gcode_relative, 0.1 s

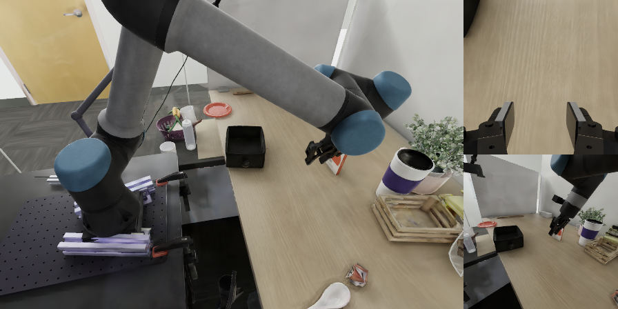R 615 -5 99, -17 31 -94, 99 6 -16, 43. Camera 253 -451 577, 16 73 -67, 98 -22 0

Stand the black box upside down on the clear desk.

G91 G1 X-31.3 Y3.6 Z-9.0 A5.2 B-0.4 C-1.7 S43.1
